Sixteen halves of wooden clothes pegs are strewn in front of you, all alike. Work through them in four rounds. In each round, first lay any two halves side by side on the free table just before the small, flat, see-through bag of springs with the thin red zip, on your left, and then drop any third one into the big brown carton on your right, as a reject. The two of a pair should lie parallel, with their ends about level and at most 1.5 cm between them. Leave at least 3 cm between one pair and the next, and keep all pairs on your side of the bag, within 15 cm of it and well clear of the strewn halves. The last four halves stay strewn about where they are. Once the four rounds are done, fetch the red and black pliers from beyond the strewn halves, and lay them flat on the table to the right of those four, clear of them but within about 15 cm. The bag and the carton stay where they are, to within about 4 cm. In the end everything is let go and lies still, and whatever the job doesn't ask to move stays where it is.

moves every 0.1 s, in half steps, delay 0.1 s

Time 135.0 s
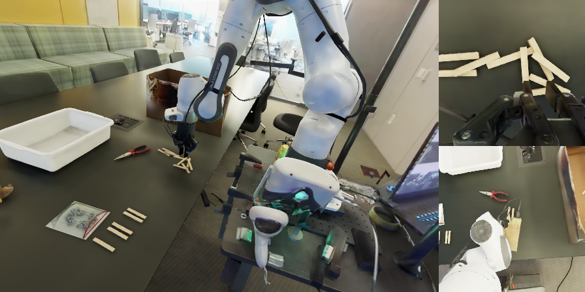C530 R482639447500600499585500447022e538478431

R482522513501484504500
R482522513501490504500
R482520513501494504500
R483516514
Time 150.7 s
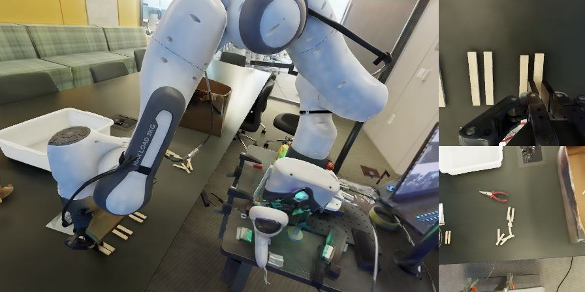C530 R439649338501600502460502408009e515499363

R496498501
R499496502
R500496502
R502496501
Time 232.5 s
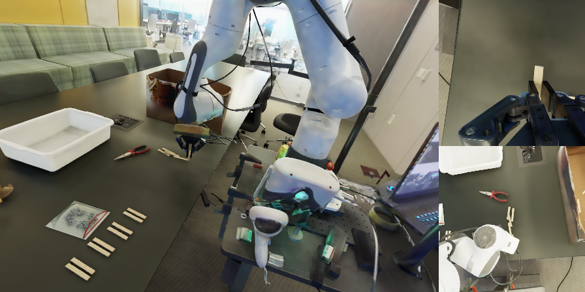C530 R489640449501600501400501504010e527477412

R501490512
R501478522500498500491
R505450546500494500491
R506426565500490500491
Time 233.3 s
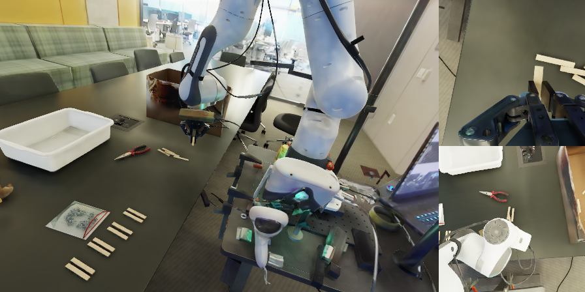C530 R492626464502600502400503498010e536469412

R505380604499472502491
R505382606499470502491
R506384608499466502491
R504384608499464502491
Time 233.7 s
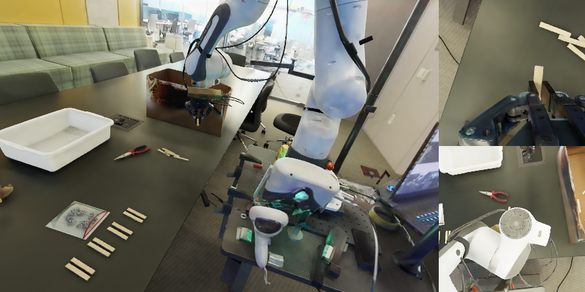C530 R494608479502600502401502487010e546462412

R502384611499464502491
R500384611499464502491
R500392617500464502491
R499398624500462500491
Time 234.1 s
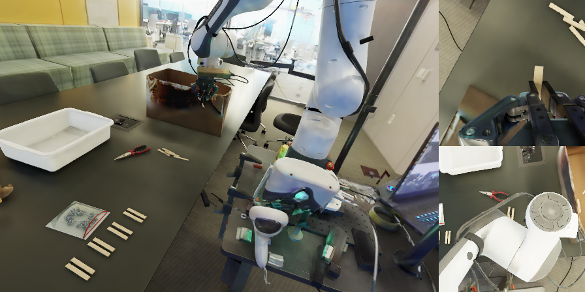C530 R496590494501600501404501472010e554459414

R497424622500466500491
R496448616500470500491
R491470613502472500491
R485494588502478500491
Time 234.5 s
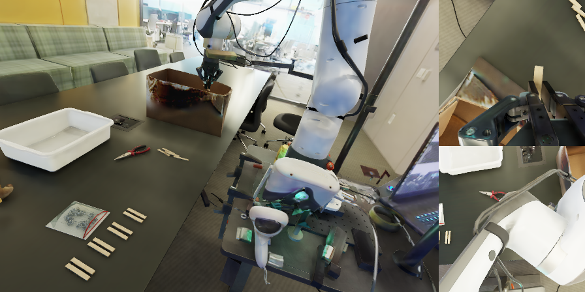C530 R499575510500600501409501459010e556459417

R481510589500480500491
R478518594498480500491
R477518607498480500491
R475520591499482502491
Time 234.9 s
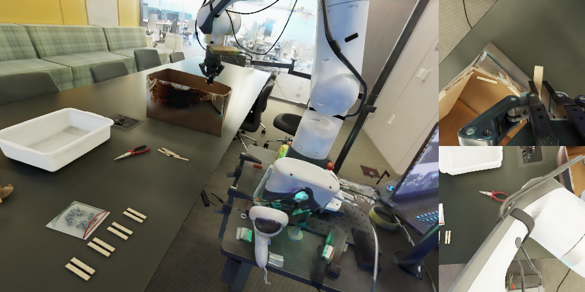C530 R501573521502600502412503452010e553462422

R473522593497482503491
R472526595497482505491
R471524602497482505491
R470526586497484505491
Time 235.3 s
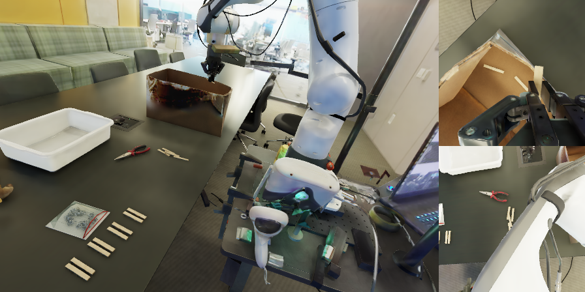C530 R502573532503600502415504447010e550467428

R470528579497486505491
R468528570498486507491
R466526564498488507491
R469526557498488507491
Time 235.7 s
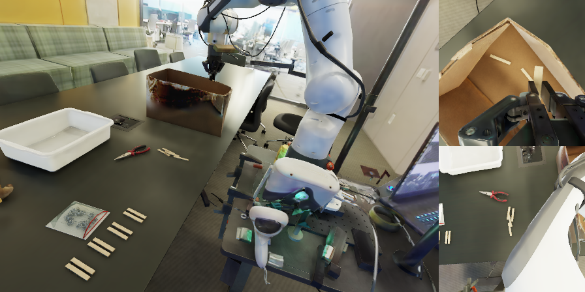C530 R503573542504600502418504444010e547473434

R469524551498488507491
R468524545498490507491
R469526541498490507491
R468526537498490509491
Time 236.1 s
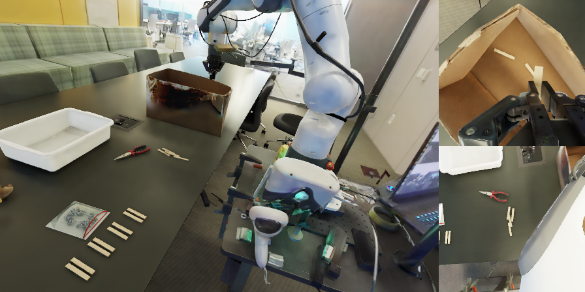C530 R503573547504600502419504442010e546477438

R470526536498490509491
R469526534498492509491
R470524528498492509518
R470524522498492509518
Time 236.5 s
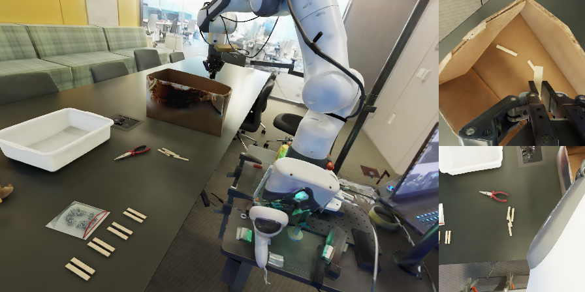C530 R503574550504600502419504441010e546479440

R469524516498492507517
R468524512498492507508
R470524511498494507500
R470524513498494509500
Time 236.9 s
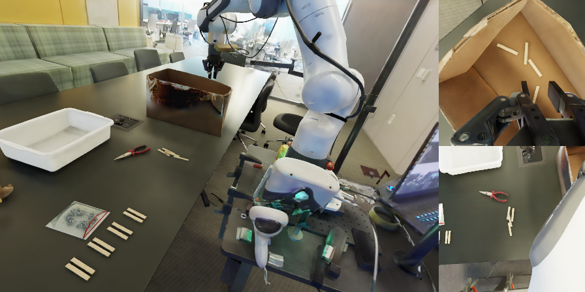C530 R503574551504600502420504440028e546480441

R476522512498494507500
R484516512499496504500
R492508508
R495500503
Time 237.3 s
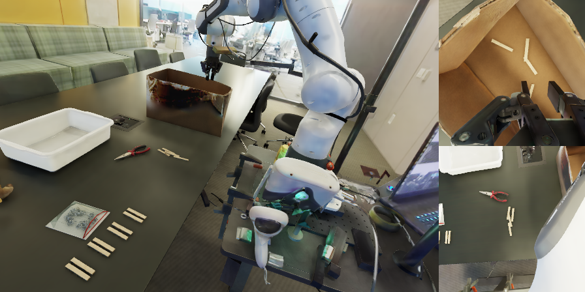C530 R500577552501600501421501438027e545483443

R498496500
R500494498
R501496496
R503498495
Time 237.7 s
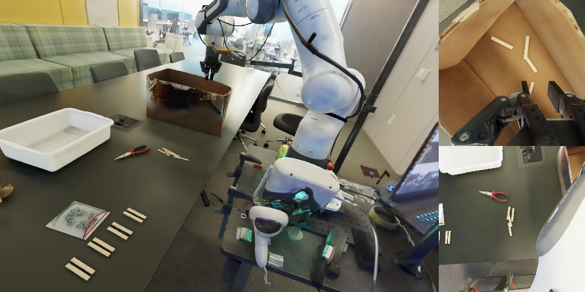C530 R499577553500600502421501438027e545484444

R503498495
R503498495
R503498495
R503498495
R503498495
R503498495
R503498495
R503498495
R503498495
R503498495
R501498498
R501500498
hold
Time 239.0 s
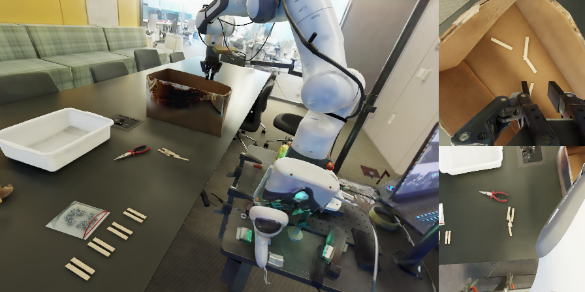C530 R499577553500600501421501438027e545483444

hold
hold
hold
hold
R489500488500488500540
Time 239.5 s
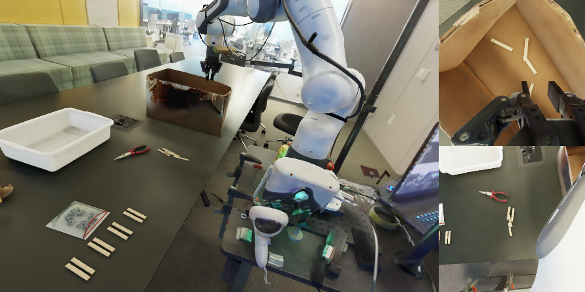C530 R500577552500600501421501438027e545483443

R480500476500476500540
R462498456500468500538
R452498440502464500530
R455496441504468499521
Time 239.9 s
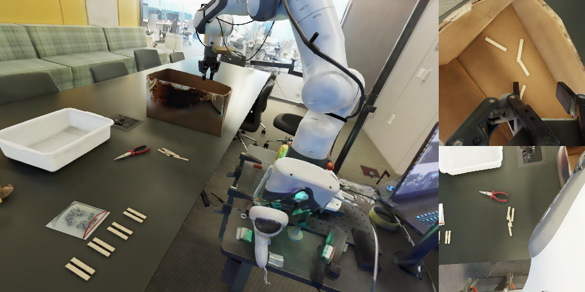C530 R496577548500600499427500431051e544482442

R454496437504468499513
R453498435504468499505
R452498431504466501500
R465500451504474501500
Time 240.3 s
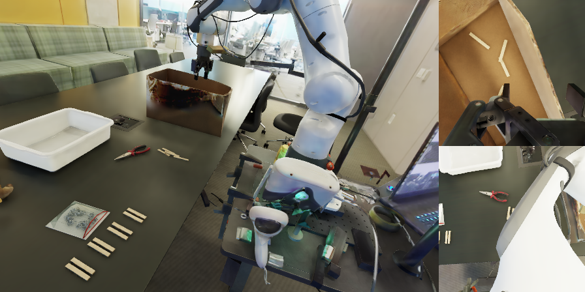C530 R487576538500600499438499421068e543478437

R465504449506474501500
R464506447506472499500
R457510441506468499500
R466508453504474501500
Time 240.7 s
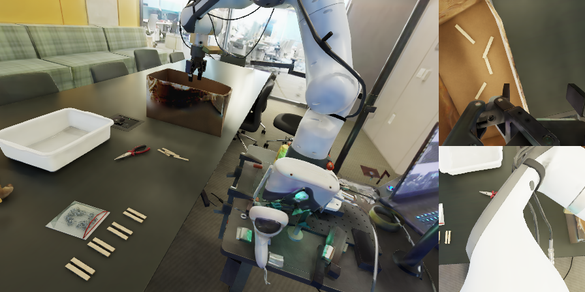C530 R480577528500600499448499414069e543474432

R464514453504472501500
R464520453506470501500
R456526447506466501500
R465522459506474501500
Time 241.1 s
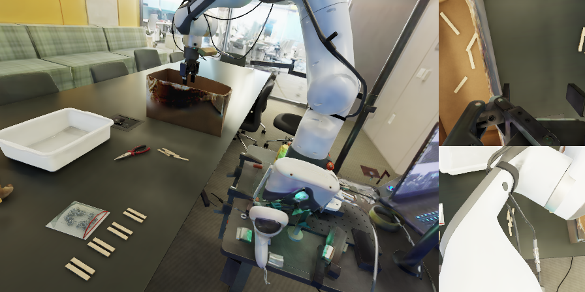C530 R473579518500600499460499408069e542473429

R463528460506472501500
R463534460506470501500
R458540455504466501500
R467532467504472501500
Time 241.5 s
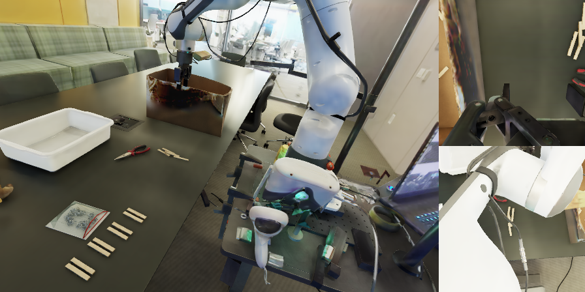C530 R466584509500600499473499404069e540472427

R465536465506472501500
R461542466506470501500
R453550460506466501500
R460542473506472501500
